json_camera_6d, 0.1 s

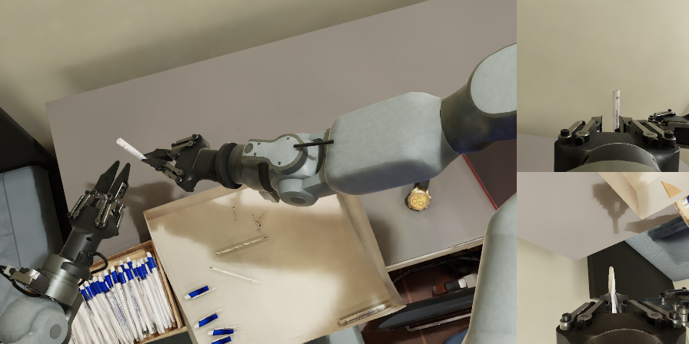R -190 -22 1091, -83 -8 55, -30 90 -33, 8. L -229 -6 1070, 38 -88 29, 81 17 -56, 26. Camera 1248, 0 -26 -96
{"right": {"position": [-0.190, -0.022, 1.091], "rotation": [0.467, 0.439, 0.768, -0.302, 0.895, -0.328], "gripper": 0.008}, "left": {"position": [-0.229, -0.006, 1.070], "rotation": [-0.443, -0.446, -0.778, 0.812, 0.169, -0.559], "gripper": 0.026}}

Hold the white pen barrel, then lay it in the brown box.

{"right": {"position": [-0.199, -0.022, 1.092], "rotation": [0.451, 0.447, 0.772, -0.307, 0.890, -0.336], "gripper": 0.000}, "left": {"position": [-0.229, -0.006, 1.070], "rotation": [-0.443, -0.445, -0.778, 0.811, 0.170, -0.560], "gripper": 0.026}}
